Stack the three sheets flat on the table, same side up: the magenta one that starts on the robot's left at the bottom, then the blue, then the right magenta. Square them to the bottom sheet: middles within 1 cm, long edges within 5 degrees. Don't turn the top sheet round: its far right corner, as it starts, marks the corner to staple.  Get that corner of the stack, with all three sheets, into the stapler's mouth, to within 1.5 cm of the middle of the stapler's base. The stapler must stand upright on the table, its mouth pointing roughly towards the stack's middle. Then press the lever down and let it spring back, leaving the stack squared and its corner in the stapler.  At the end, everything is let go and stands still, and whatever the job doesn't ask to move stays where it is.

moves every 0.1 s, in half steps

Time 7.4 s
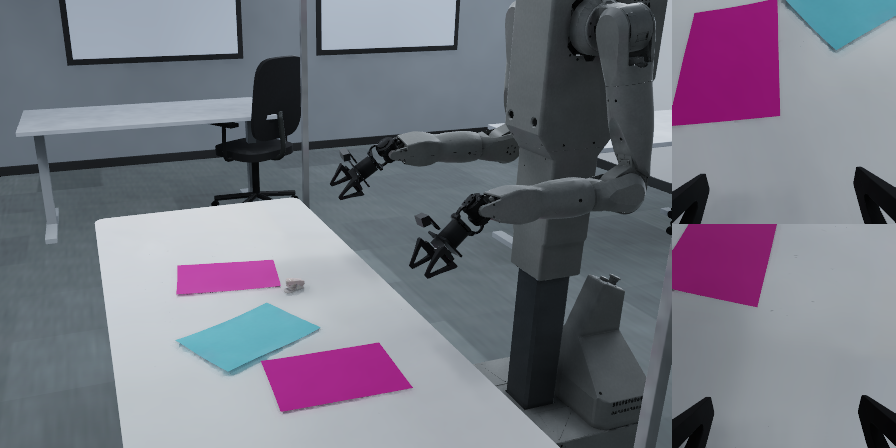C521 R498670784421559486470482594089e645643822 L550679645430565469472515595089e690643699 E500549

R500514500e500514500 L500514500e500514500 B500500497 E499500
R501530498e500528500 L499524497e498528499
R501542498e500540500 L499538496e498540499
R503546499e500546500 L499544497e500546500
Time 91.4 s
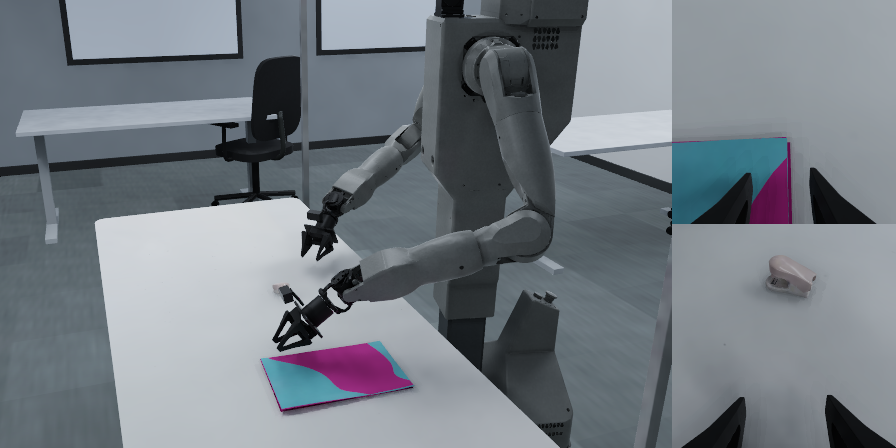C521 R478708734464552423409499542049e570648852 L462710608422558475469500595035e609650628 E500549

R498496502
R498496504
R498496504
R500496502
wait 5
L498502500
L496508498500498500500
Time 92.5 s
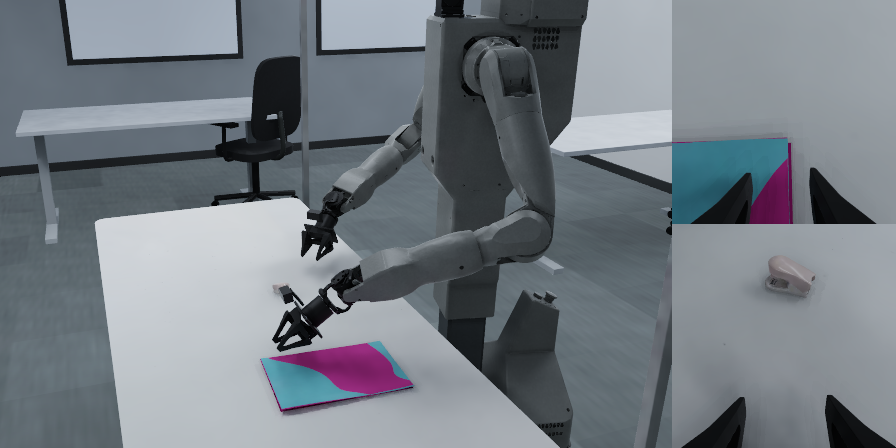C521 R478708734464552423409499542049e570648852 L462710608422558474469501595035e609650628 E500549

L494512495500496500500
L494506497
L496508502
L498512502502498500500
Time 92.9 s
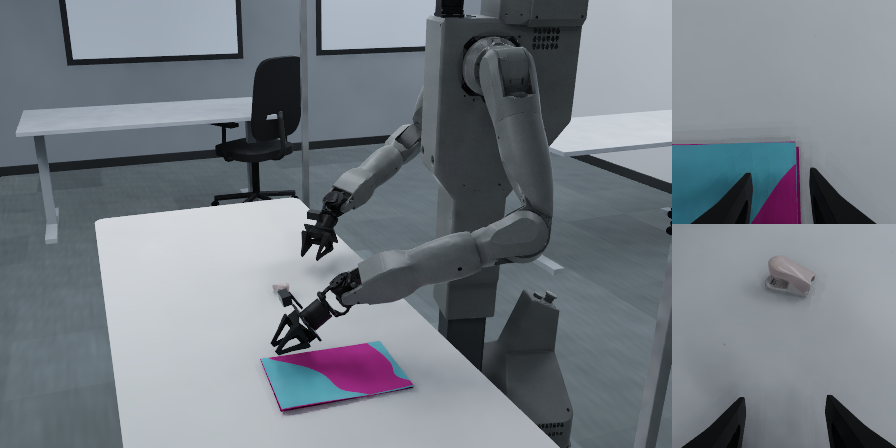C521 R478708734463552423409499542049e570648852 L462712606423557473467501594035e608651629 E500549

L500514502
L501514506
L500514504
L500512502
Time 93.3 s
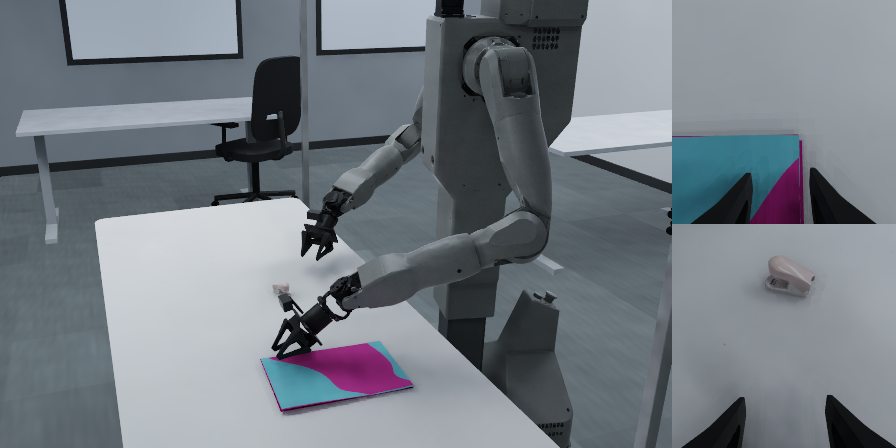C521 R478708734463552423409499542049e570648852 L462715606423557472466501594035e608652630 E500549

L500510502
L499506506
L499508506
L501508506
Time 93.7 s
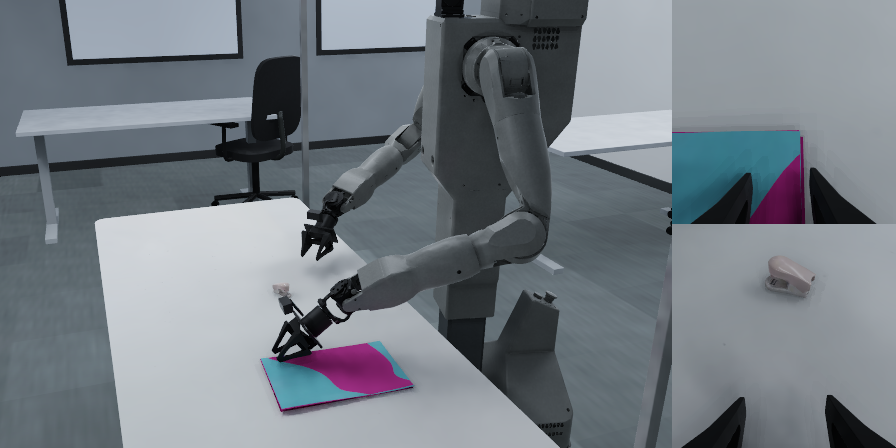C521 R478708734463552423409499542049e570648852 L462716606423557472466500594035e607652631 E500549

L503508506
L503508506
L505510507
L505510507
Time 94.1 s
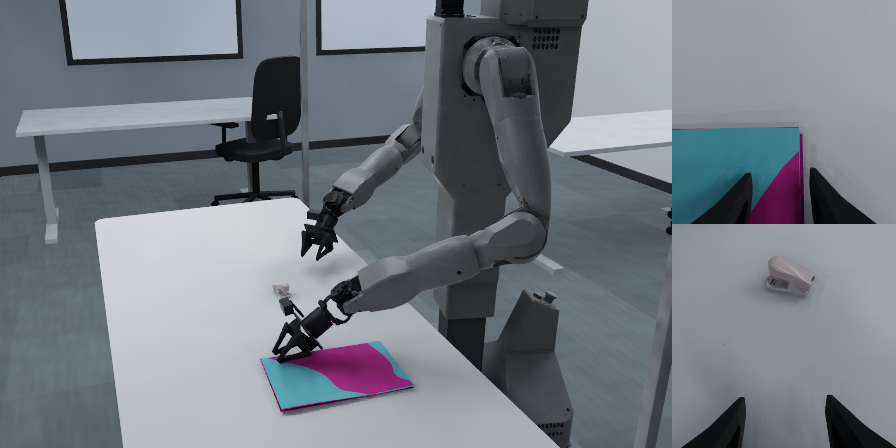C521 R478708734463552423409499542049e570648852 L462717606423557472466500594035e607652631 E500549

L505510507
L505510507
L507512507
L509514509
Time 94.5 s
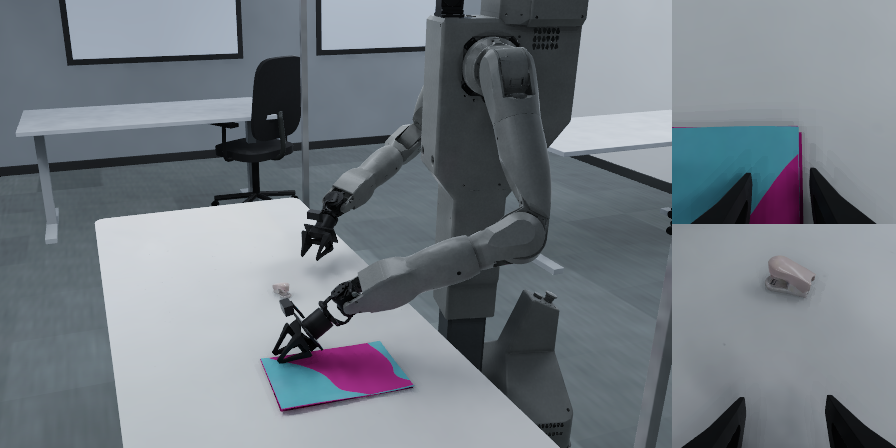C521 R478708734463552423409499542049e570648852 L462717606422556472466500594035e607652631 E500549

L509516509
L511518509
L511518509
L513520510
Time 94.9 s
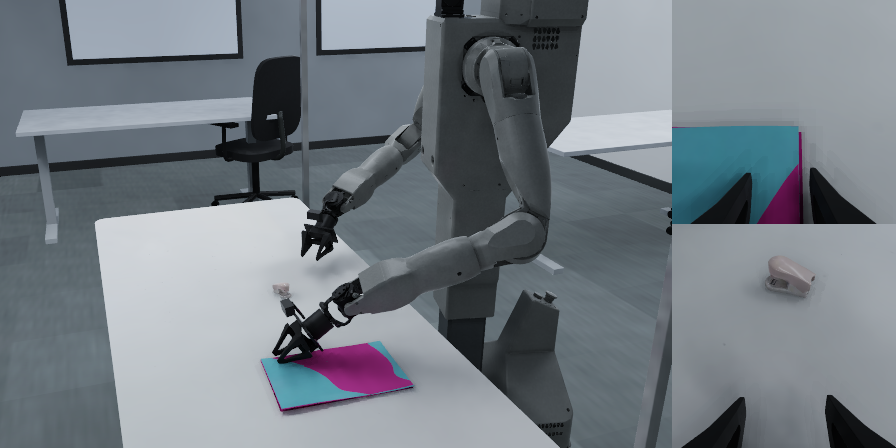C521 R478708734463552423409499542049e570648852 L462718606422555472466501594035e607653632 E500549

L515522512
L515524512
L515524512
L500500500500500500500
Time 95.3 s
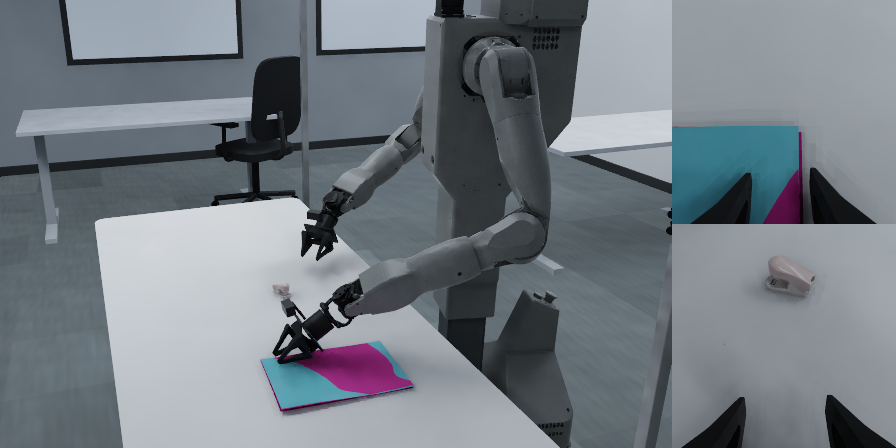C521 R478708734463552423409499542049e570648852 L462718606421554471466501594035e608653632 E500549

hold
hold
L502504502
L504506502500500498465
L504506502500500498465
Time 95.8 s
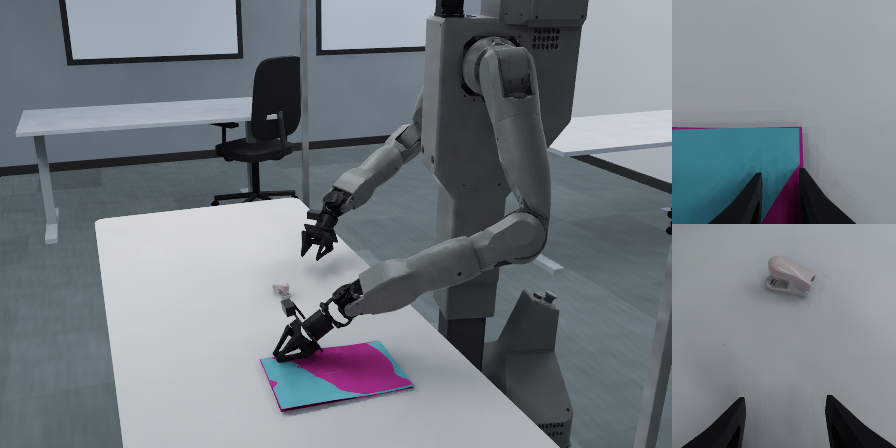C521 R478708734463552423409499542049e570648852 L462718607421554471466501594016e608653632 E500549

L504506504502500498478
L508508499500498498492
L509490513500500498492
L513474530500500498492
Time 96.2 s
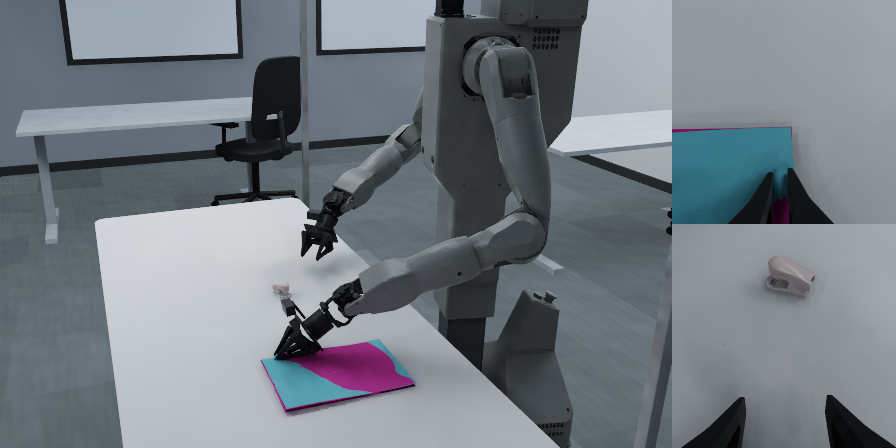C521 R478708734463552423409499542049e570648852 L462718607421554471466501594009e608653632 E500549

L518474554500506498492
L514474572500514502492
L509478563500514502492
L511482564500514502492
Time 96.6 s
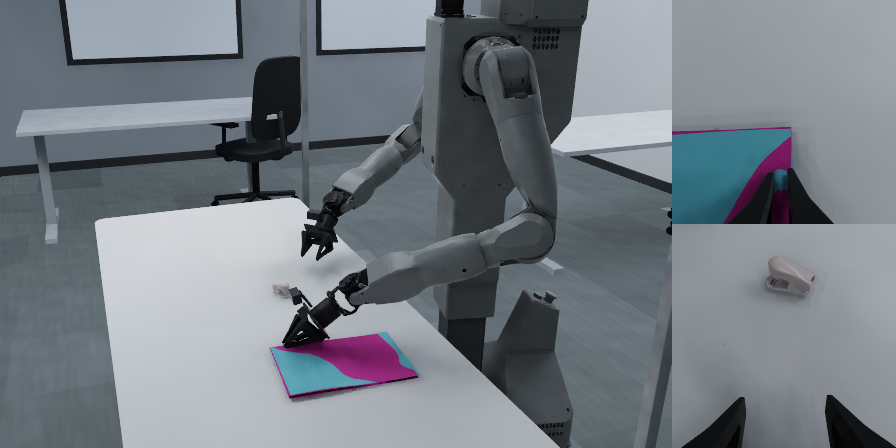C521 R478708734463552423409499542049e570648852 L467717621421557477472500596009e614653633 E500549

L511482564500516502492
L512482570500516504492
L507484547500512502492e515500506
L509486549500510502492
